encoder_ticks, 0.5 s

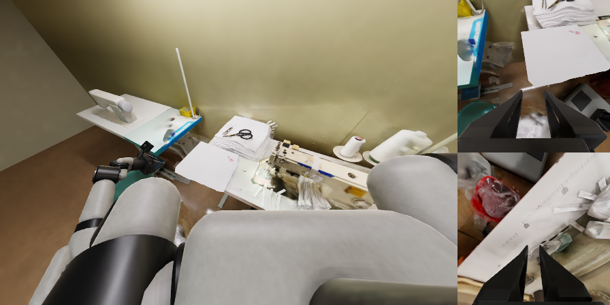R joints -2 110 -60 -111 -31 -7 -5, 177 -457 56, 13 4 -99, 93 34 13, 19. L joints 21 47 35 -107 11 25 -67, 475 433 148, 58 -44 -68, -61 -79 -1, 39. Torso joints 693. Base. Camera 63 61 669, 68 2 -74, 0 -100 -2
2022,3300,1370,781,1693,1971,1988,19,2288,2584,2451,827,2172,2331,1288,39,693,0,0,2048

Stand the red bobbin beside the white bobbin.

2055,3297,1401,923,1694,1861,2069,20,2288,2584,2451,827,2172,2331,1288,40,693,0,0,2048
